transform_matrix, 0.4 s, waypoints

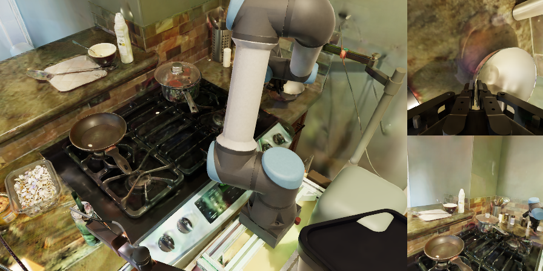R 492 303 276, 36 -14 -92, 87 -31 39, 5. Camera -534 -210 1052, 52 50 -69, 69 -72 0
matrix: 0.343 0.868 0.359 0.492 0.939 -0.313 -0.141 0.303 -0.010 0.386 -0.922 0.276; gripper: 0.005

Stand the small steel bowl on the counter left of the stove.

matrix: 0.368 0.869 0.331 0.387 0.930 -0.346 -0.124 0.388 0.006 0.353 -0.935 0.340; gripper: 0.000
